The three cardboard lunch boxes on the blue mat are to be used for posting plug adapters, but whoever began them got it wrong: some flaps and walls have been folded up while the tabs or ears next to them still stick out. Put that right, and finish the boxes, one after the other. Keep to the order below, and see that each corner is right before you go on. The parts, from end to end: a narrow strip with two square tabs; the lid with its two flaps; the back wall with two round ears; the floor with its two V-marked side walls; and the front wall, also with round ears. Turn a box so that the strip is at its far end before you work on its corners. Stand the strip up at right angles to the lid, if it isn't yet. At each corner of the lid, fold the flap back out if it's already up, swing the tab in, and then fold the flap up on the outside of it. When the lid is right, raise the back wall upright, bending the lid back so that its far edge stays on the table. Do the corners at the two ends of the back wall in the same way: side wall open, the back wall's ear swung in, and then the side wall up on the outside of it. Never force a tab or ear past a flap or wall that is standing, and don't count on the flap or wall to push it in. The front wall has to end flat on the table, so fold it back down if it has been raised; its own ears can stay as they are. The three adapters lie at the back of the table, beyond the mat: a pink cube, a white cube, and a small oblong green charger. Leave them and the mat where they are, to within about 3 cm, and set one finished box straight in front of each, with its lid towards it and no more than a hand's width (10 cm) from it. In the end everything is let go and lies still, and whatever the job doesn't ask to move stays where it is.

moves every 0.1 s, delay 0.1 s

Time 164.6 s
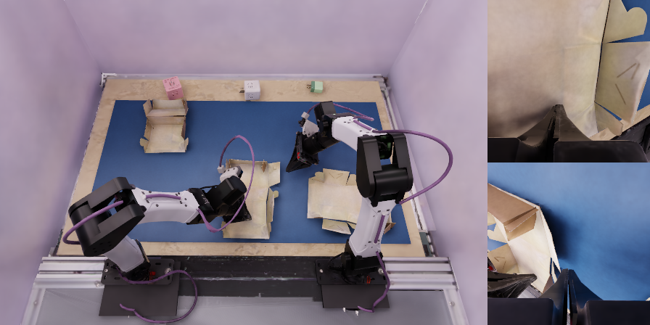C562 R532733369441580502580559495000 L500739331549580534586449497000

L495506500500500504500
L495506500500500504500
R500499502 L495506500500500504500
R500499503 L495506500500500504500
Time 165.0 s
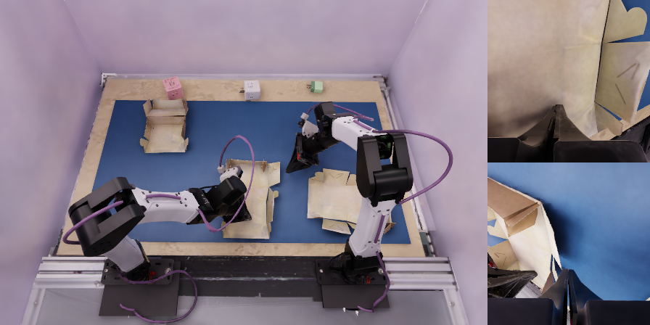C562 R531733368440580500580560495000 L500739331549580534586449497000

R500499503 L495506500500500504500
R500499503 L495506500500500504500
R500499503 L495506500500500504500
R500500503 L495506500500500504500
L495506500500500504500
L495506501500499504500
L495506500500500504500
